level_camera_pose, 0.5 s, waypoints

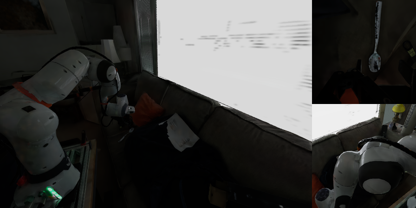R -284 711 950, -3 98 19, -84 -13 53, 70. Camera 969, -1 46 89, 100 2 0
R429678488497598519416487553070

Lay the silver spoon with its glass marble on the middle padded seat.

R427672484495599516416487552070
